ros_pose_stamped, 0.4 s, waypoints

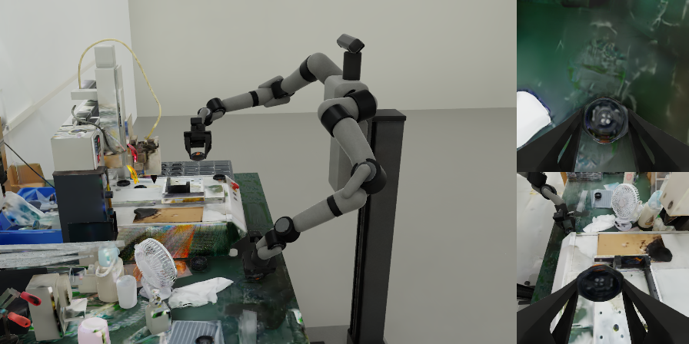R 515 -117 304, 2 82 -58, 100 -4 -1, 51. L 343 262 15, 14 -46 -88, -99 -15 -8, 52. Camera 496 1797 933, -10 -93 -34, -99 11 0
right_pose: {position: {x: 0.5147, y: -0.1170, z: 0.3038}, orientation: {x: -0.641, y: -0.613, z: -0.328, w: 0.324}}
right_gripper: {position: 0.0512}
left_pose: {position: {x: 0.3431, y: 0.2622, z: 0.0151}, orientation: {x: 0.730, y: -0.637, z: 0.211, w: 0.132}}
left_gripper: {position: 0.0520}

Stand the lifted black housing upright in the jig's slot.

right_pose: {position: {x: 0.5148, y: -0.1171, z: 0.3038}, orientation: {x: -0.641, y: -0.614, z: -0.327, w: 0.324}}
right_gripper: {position: 0.0410}
left_pose: {position: {x: 0.3456, y: 0.2610, z: 0.0665}, orientation: {x: 0.729, y: -0.638, z: 0.212, w: 0.131}}
left_gripper: {position: 0.0652}
